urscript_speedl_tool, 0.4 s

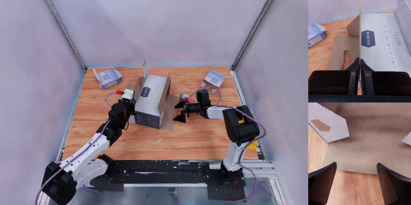R 114 900 489, -94 32 13, 16 8 98, 87. L -124 740 476, 26 19 95, 96 2 -27, 2. Camera 953, -2 85 53, 100 2 0

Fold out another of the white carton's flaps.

speedl(in_tool([0.005, -0.034, 0.020, 0.18, 0.05, -0.03]), a=5) # right
rq_move(0) # right
speedl(in_tool([0.000, 0.000, 0.000, 0.00, 0.00, 0.00]), a=5) # left
rq_move(255) # left
